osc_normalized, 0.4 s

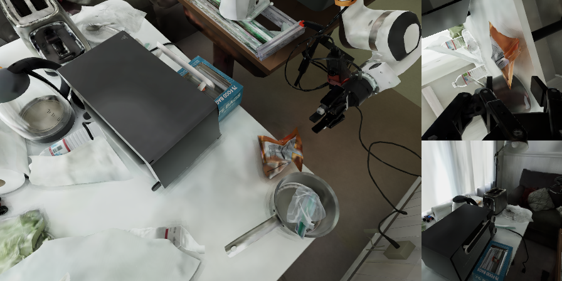R 226 591 78, 94 -4 -33, -30 35 -89, 53. Camera 663 662 623, -29 -35 -89, -78 62 1

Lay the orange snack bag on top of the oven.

[0.176, 0.007, -0.066, -0.004, -0.017, 0.000, -0.21]
